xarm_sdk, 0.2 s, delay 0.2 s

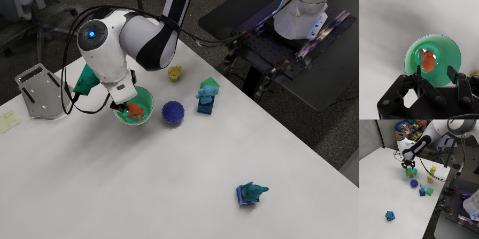R 647 -195 121, -10 -8 -99, -87 -48 13, 60. Camera 805 234 826, -30 -33 -90, -73 69 -1
arm.set_servo_cartesian([646.7, -195.0, 121.3, 172.8, -1.3, -60.8])
arm.set_gripper_position(582)

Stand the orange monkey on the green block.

arm.set_servo_cartesian([649.6, -192.0, 108.6, 172.3, 0.1, -60.8])
